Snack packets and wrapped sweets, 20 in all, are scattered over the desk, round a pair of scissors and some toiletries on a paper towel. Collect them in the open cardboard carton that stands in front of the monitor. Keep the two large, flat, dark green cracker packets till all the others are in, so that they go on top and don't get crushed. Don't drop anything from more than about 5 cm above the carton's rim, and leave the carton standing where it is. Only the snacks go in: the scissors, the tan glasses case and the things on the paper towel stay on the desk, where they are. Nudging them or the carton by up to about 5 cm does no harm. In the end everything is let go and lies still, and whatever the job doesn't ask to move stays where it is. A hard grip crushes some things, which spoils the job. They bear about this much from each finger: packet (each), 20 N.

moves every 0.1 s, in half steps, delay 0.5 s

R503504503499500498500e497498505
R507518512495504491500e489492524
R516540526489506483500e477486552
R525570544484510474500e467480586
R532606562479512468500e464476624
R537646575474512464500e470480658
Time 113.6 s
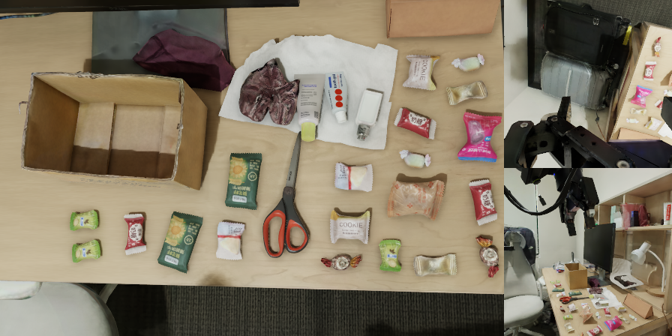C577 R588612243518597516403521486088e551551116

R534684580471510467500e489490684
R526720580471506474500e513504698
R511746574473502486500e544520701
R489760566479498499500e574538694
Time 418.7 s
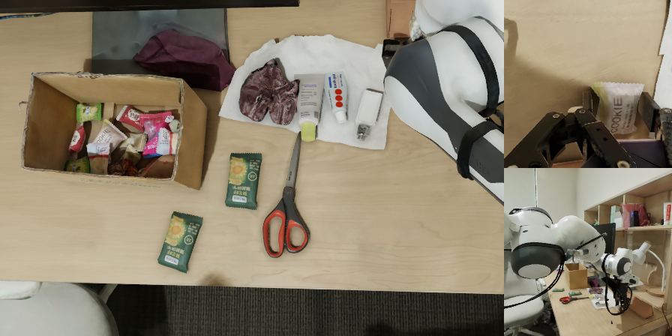C577 R537717324499600497401500516051e570614216

R499502506
hold
hold
hold
R499500496
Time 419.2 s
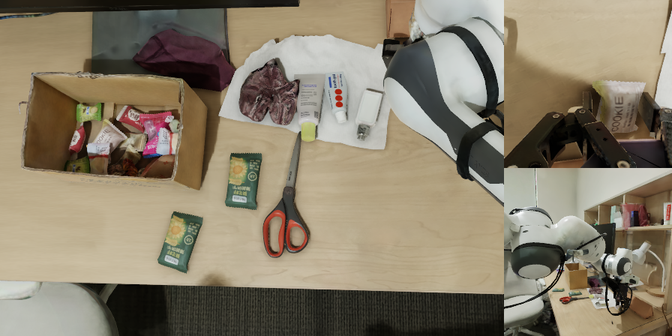C577 R538717325500600498401500515051e570614216

R499500496
R499500496
hold
hold
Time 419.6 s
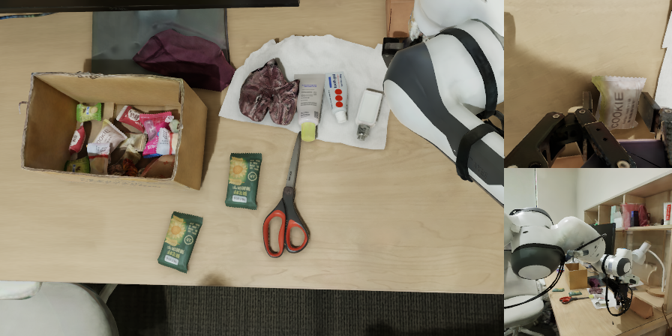C577 R538717326500600499401500516051e570614216

R502496499
R502496499
R503496500
R502496499
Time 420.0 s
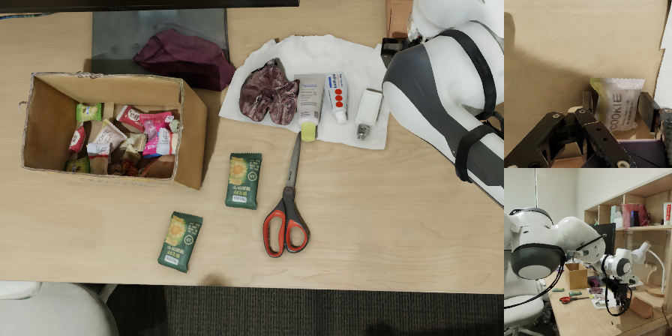C577 R537717325500600499401500517051e570614216

R502496499
R503496500
R502496499
R502496499
R502498499
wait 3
R500500497500498500489
R500500497500498500489
R502500499500500500491
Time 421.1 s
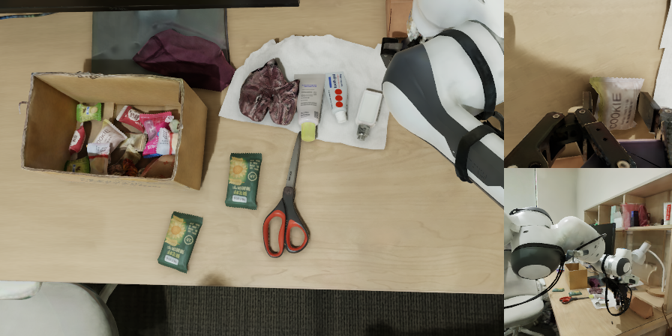C577 R537717326500600500401500517051e570614216

hold
hold
hold
R498490501
R498478501
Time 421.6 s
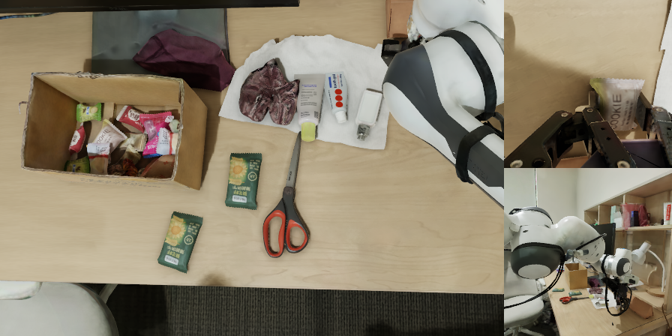C577 R537717325500600499401501517039e570614216

R493458501
R487440497
R464422490500500503500
R447412481
R429408472499502506500
R421406469502502509500
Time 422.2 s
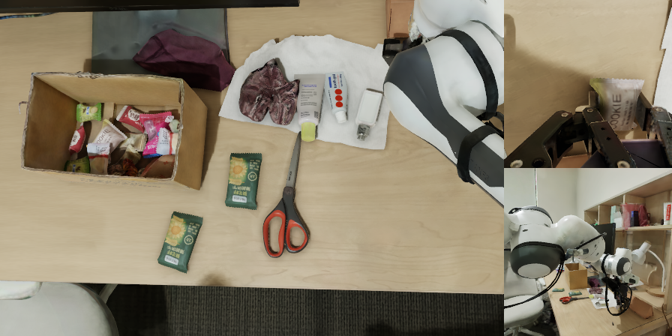C577 R538714326501600501401501516039e570612215

R431420468502502509500
R443434471502502509500
R460452479501502507500
R467464485501502507500
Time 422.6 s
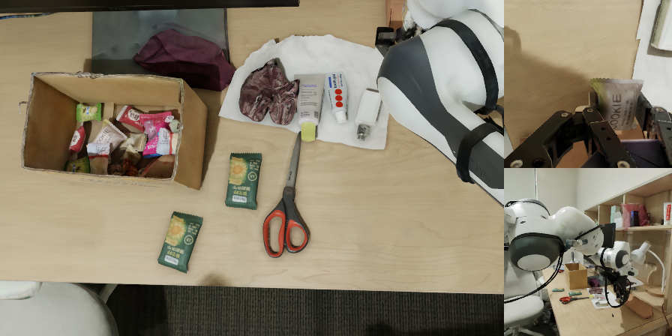C577 R532704327500600504401499516039e569607214

R477478490501504507500
R483486495501504507500
R489490499499504506500
R492490499499502506500
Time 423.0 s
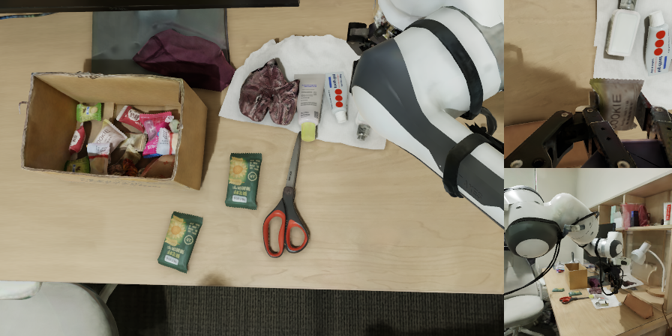C577 R522693323498600506401497515039e569600212

R490490500
R490490500
R493490501
R496492501
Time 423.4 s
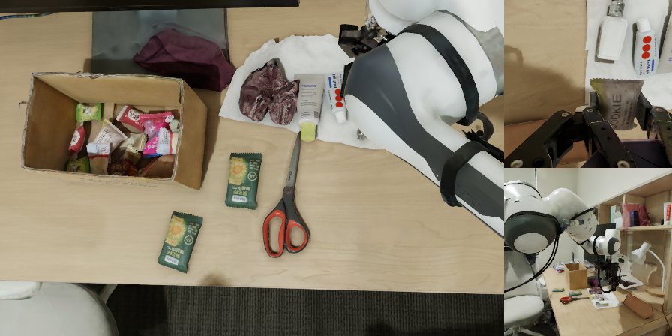C577 R520692322497600506401496515039e569598211

R498496501
hold
hold
hold
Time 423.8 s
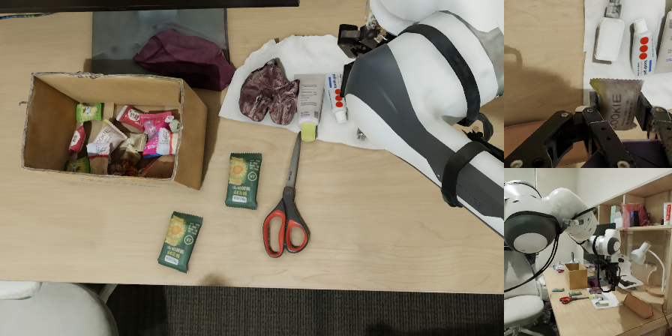C577 R520691322495600506401495516039e570598211

R476494496501500502500
R452486492504500502500
R427478489507500505500
R413472485509500505500
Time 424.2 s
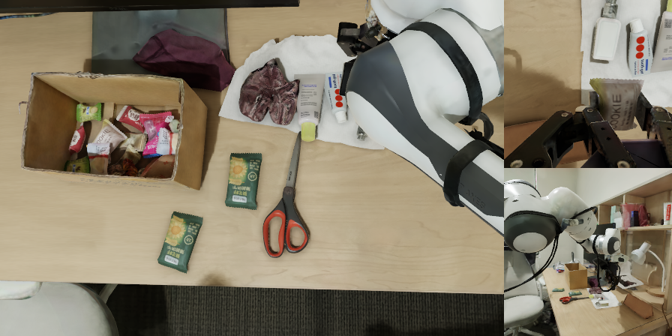C577 R519690322495600506402494516039e570597211

R415470484512500506500
R415470484512502506500
R418470484514502504500
R422472486514502504500
R420470487514502504500
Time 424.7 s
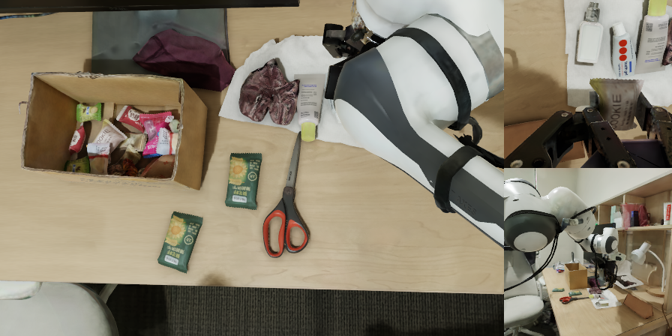C577 R510688321491599508402490516039e569596210

R419470488515500503500
R420470490515500503500
R418470491514500502500
R417468492513502500500
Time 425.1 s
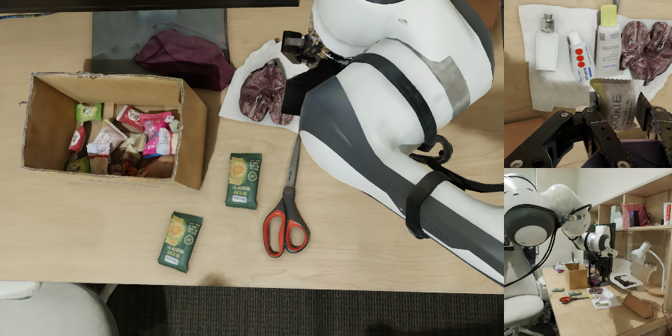C577 R495683318485598515403482515039e567593209

R418468494511502501500
R417466495509502498500
R417464495507502497500
R419464498506502495500
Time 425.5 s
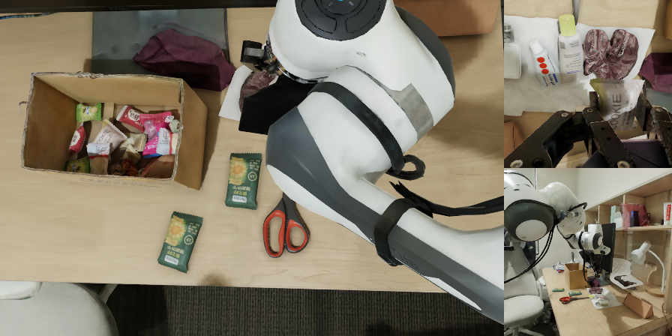C577 R483679315481596519403478514039e564590209

R417464502506502495500
R417466505505502493500
R421470507504504492500
R421478507502504493500
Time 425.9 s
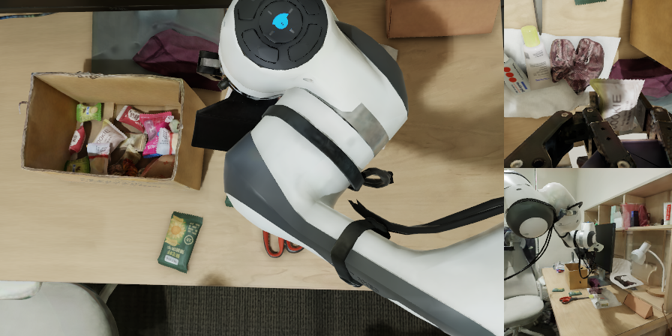C577 R470676312479595521404476514039e559589209

R418486510502504493500
R419492508502504493500
R415504509502504493500
R412512509501504494500
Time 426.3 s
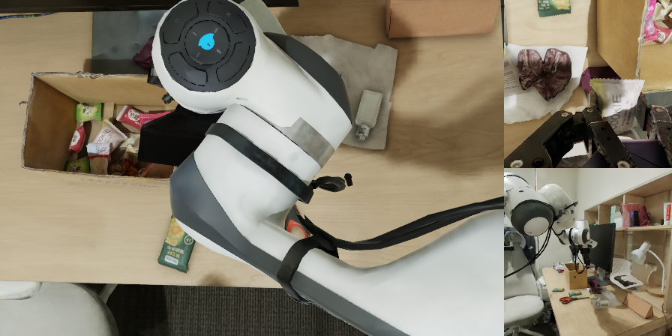C577 R455671309478595523404474512039e552588209

R414520511501504494500
R415526512501504494500
R422530514501504494500
R432530514499504496500
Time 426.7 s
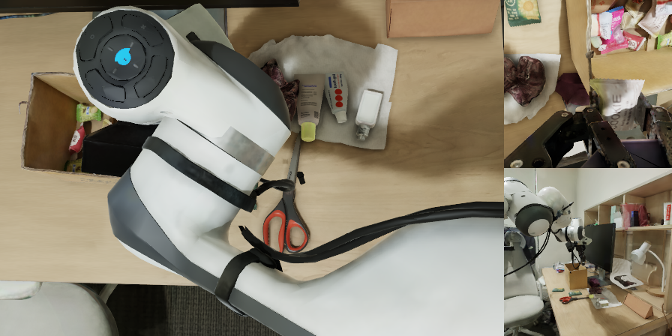C577 R442667306478595524404475512039e543589210

R450528517499504496500
R465534520499504496500
R478538523499504493500
R484540521499504493500
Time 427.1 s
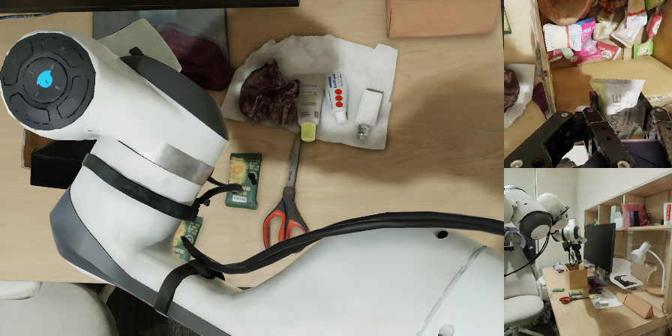C577 R428668303478595524404475512039e534593210

R487540518499504493500
R490536516501504494500
R495536517501504494500
R498536517501504494500
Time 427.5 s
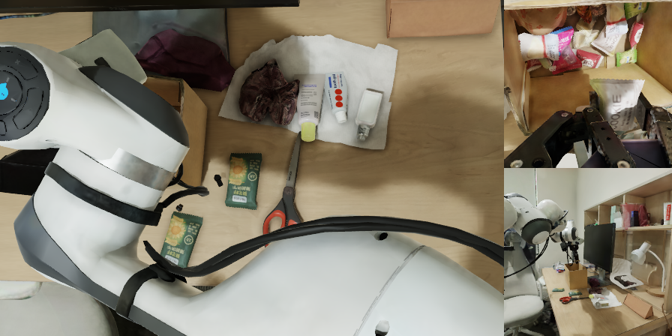C577 R421670303478595524404475512039e527597211

R499536518501504494500
R499536518501504494500
R498532517501504494500
R498526517502504496500
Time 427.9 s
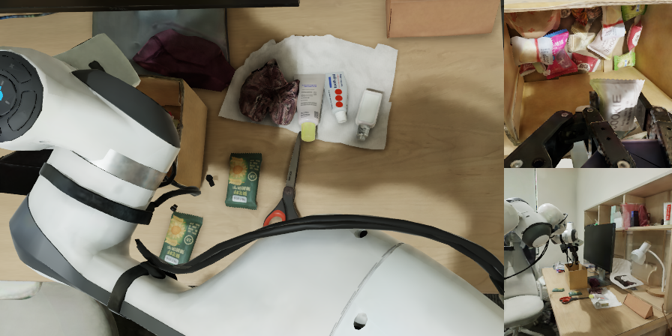C577 R419673303478595523404475512039e525599211

R498522517502504496500
R499520518502504496500
R499518518502504496500
R499518518502504496500
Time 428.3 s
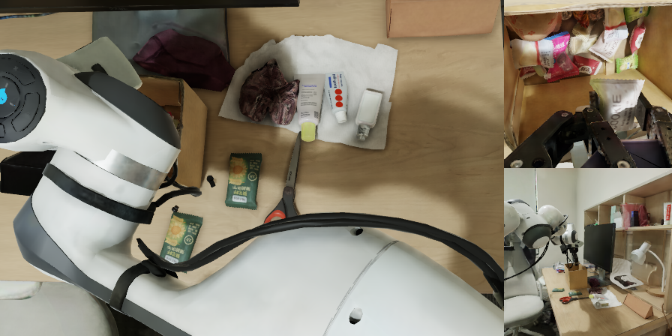C577 R419675303479595523404476512039e524600211

R498518514
R500512510
R501504507
R504498505
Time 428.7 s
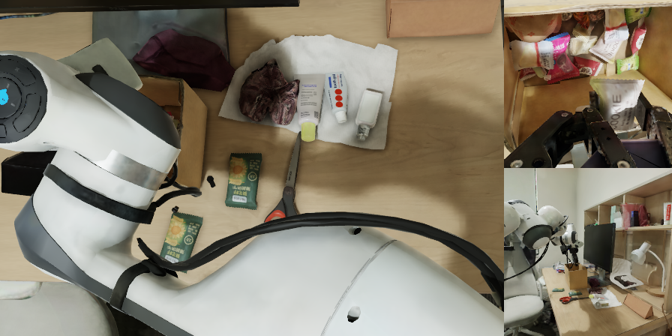C577 R419676303479595523404476513039e524601212

R504494502
R504496499
R503498497
R502498496
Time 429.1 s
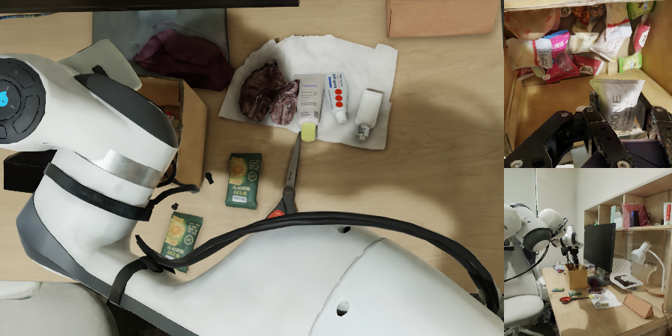C577 R418679305480595524404477514039e522604212

R502498496
R502498496
R502498496
R502498496
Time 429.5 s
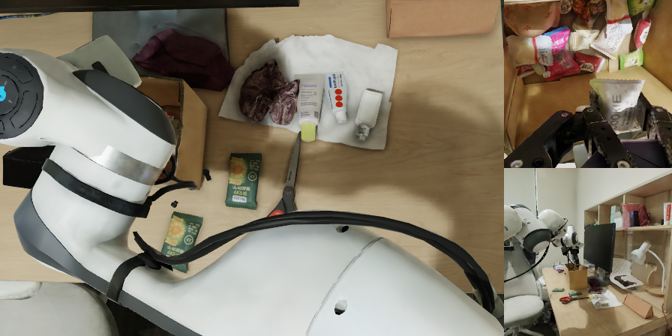C577 R418678305481595524404477514039e521604212

R502498496
R502498496
R502498496
R502498496
R502498496
R502498496
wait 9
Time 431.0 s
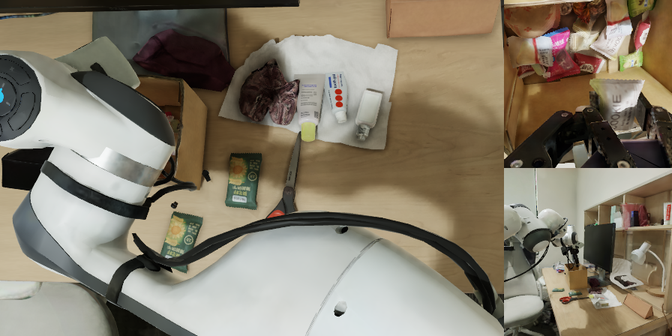C577 R418678305481595524404477514039e522604212

R497500500500500500534
R498500501500500500534
R515490493499500498531
R531482485499498498521
R557470475496498495512
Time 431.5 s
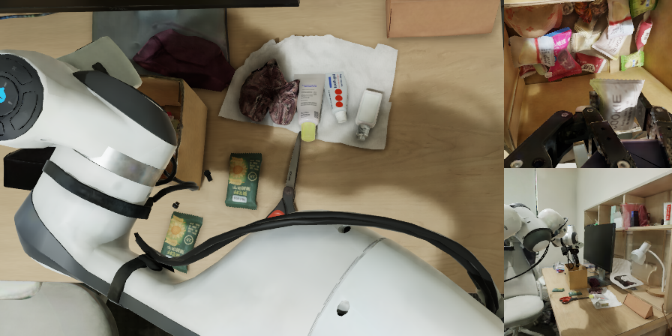C577 R419678305481595524404477514039e522604212

R575464465492498493500
R576466464492498493500
R581476458491498492500
R585488452492496491500
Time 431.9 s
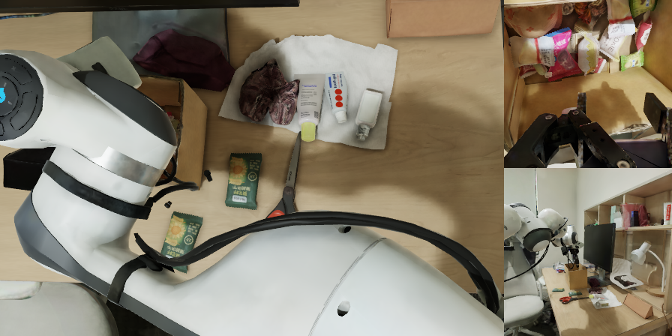C577 R419677305481595524404477514070e524602212

R586496451492496491500
R589500451491496492500
R592502452491496492500
R593502453491496492500
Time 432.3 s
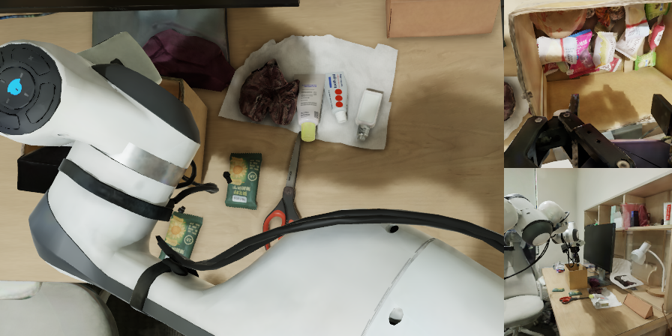C577 R430672301484597520403480514073e532595211

R565498466495496494500
R563498467495496494500
R565498466493496495500
R569498465493496495500
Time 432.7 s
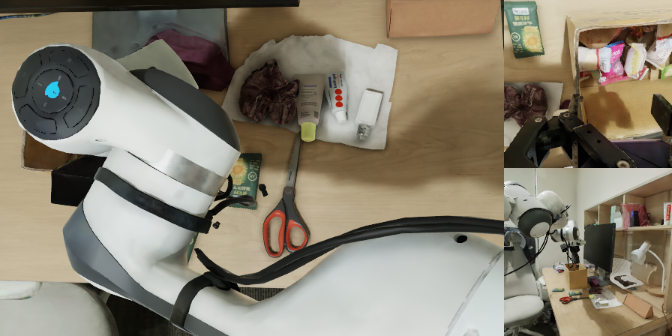C577 R443673295488598515402486514073e541588209

R570508469493496495500
R565518473493496495500
R549540478493496495500
R535556482493496495500
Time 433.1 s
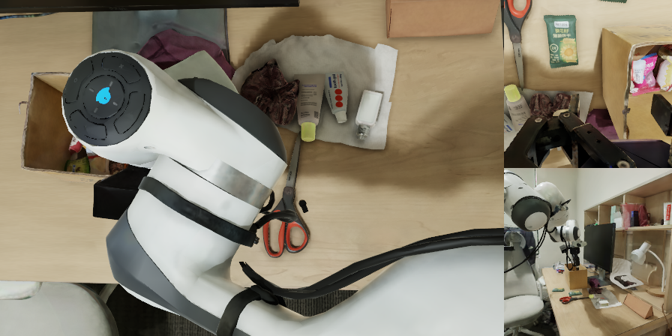C577 R454675289492599511401490514073e549584206

R515546493
R500556503496496498500
R486564514497496500500
R478572520497496500500
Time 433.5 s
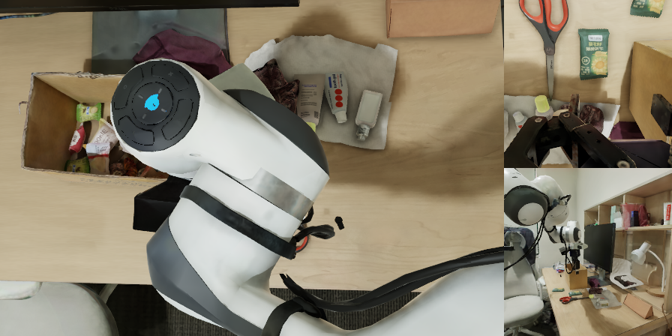C577 R466680284496600506401495513073e555581204

R473564524
R465554530501496502500
R459544535
R459536538504498505500
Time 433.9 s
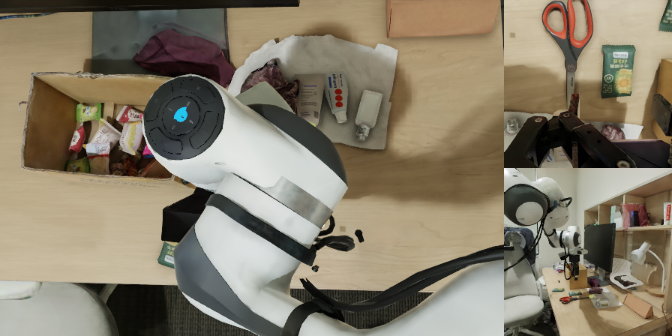C577 R471689280500600501401500513073e556582205

R459532538505500506500
R460528537505500506500
R465520536507500505500
R463518537508500507500
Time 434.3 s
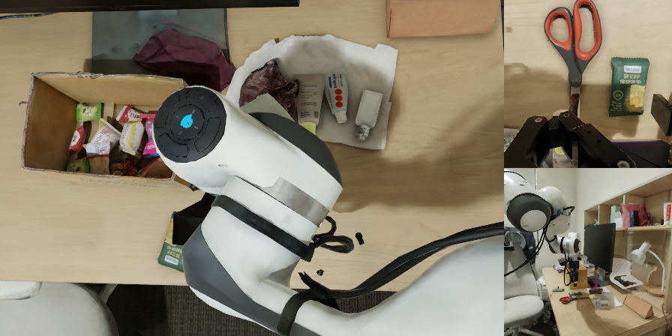C577 R471698279503600497401503511073e554586208

R462518536508502507500
R462520536508502507500
R461522534508502507500
R462518536508502507500
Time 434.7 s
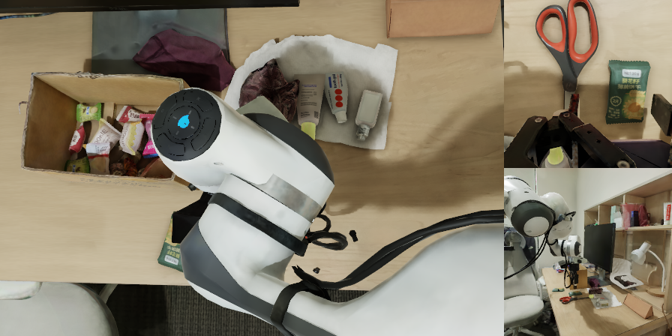C577 R470703279503600497401503510073e552589210

R464512534508502507500
R466508535508502507500
R466506535508504507500
R468504534508504507500
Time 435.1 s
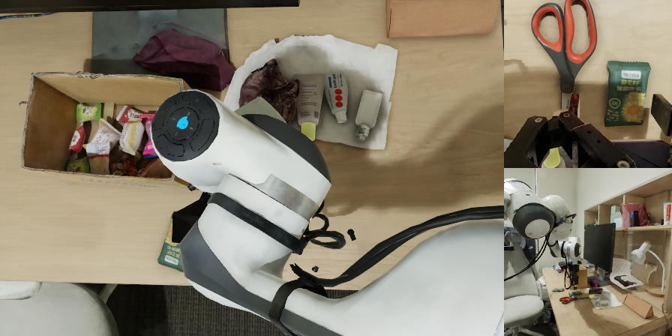C577 R469704279503600497401503510073e552591211

R468506534508504507500
R473506527505502506500
R481506518
R490504510
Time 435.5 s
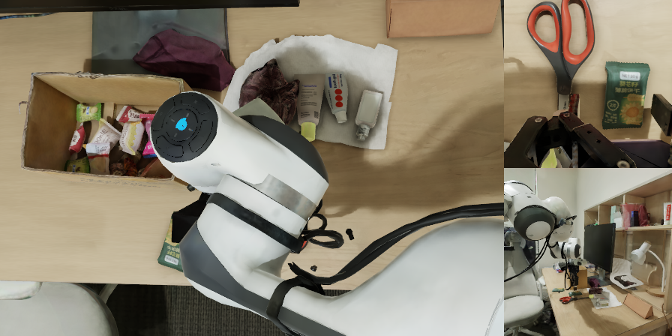C577 R469705279503600497401503509073e551592211

R497502505
hold
R503496497
R503496497
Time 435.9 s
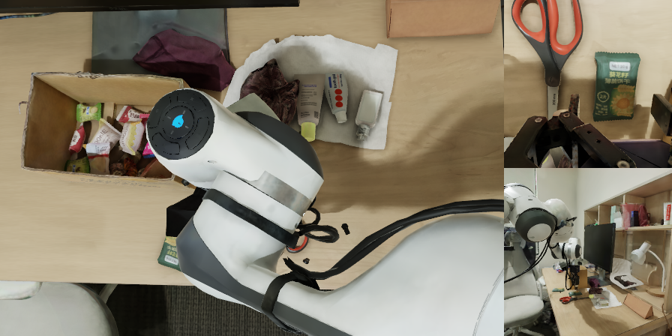C577 R465706283500600499401500510073e550593212

R502496496
R502496496
R502496496
R502496496
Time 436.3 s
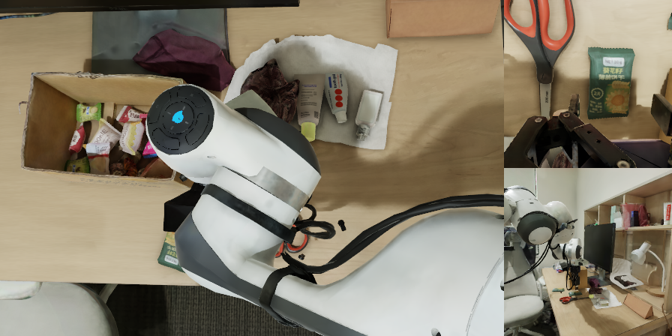C577 R464707284499600500401500511073e549595213

R502496496
R502496496
R502496496
R502496496
R502496496
R503496497
R505498496
R505498496
R505500496
R505500496
R504500499
R503506500
R501512502
R500518500
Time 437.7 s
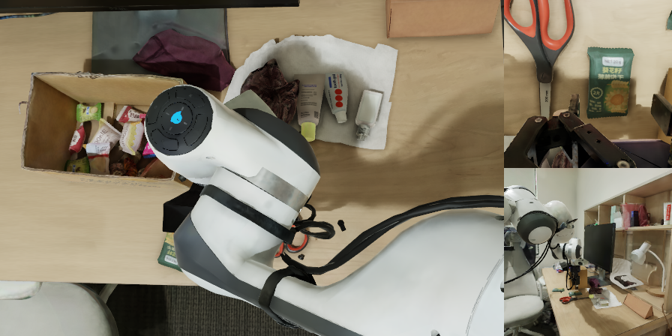C577 R464706284500600500401500510073e549594213

R498524501
R497528503
R494530505
R489532509
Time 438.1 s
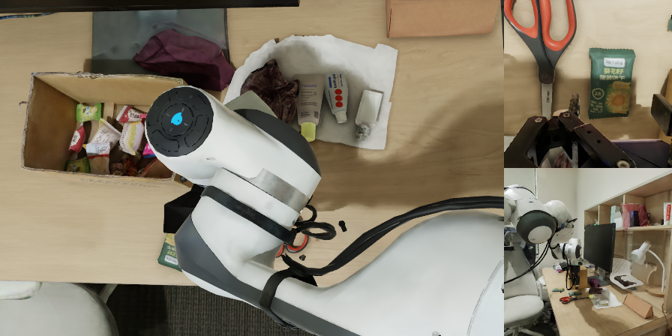C577 R465706283500600500401500510073e550594212

R488534510
R485536510
R485538510
R485538510
